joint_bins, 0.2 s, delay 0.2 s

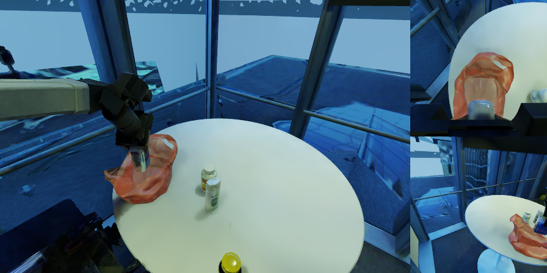R joints 12 98 84 -39 -16 -20, 406 116 177, 50 38 -78, 60 -80 0, 38. Camera 151 -358 553, 65 54 -54, 65 -76 4

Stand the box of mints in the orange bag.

128 128 126 131 129 127 0
